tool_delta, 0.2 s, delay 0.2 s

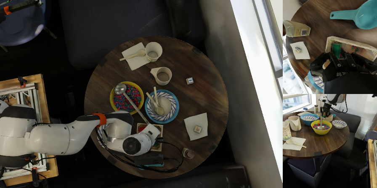R 65 1321 -53, 31 95 3, -94 32 -9, 38. Camera 1347, 0 99 14, 100 0 0

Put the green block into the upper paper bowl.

R502501497500500500474
